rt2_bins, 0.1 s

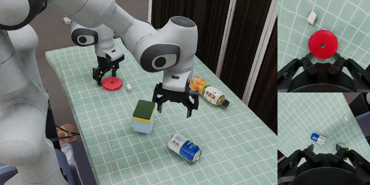R 450 -215 200, 0 0 -100, -81 58 0, 85. L 348 284 9, -1 0 -100, -90 -44 0, 81. Camera 77 -880 901, 27 73 -63, 94 -35 0

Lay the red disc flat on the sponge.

0 128 128 128 128 128 128 0 128 128 131 128 128 128 57
